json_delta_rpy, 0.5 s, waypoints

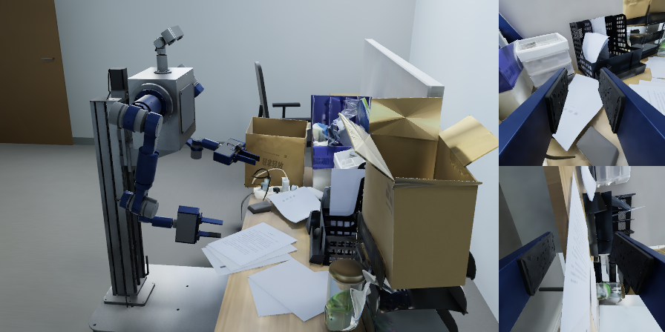R 214 -74 35, 98 12 -14, 16 -14 98, 58. L 336 207 241, 93 -33 -17, -36 -92 -16, 31. Camera 520 -1775 940, -10 93 -34, 99 10 0

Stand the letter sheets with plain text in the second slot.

{"right": {"position": {"x": 49.2, "y": 4.3, "z": -13.6}, "rotation": {"roll": -0.3, "pitch": -0.7, "yaw": -0.4}, "grip": 0.52}, "left": {"position": {"x": -0.7, "y": -2.2, "z": -0.4}, "rotation": {"roll": 0.2, "pitch": -0.3, "yaw": 0.1}, "grip": 0.34}}
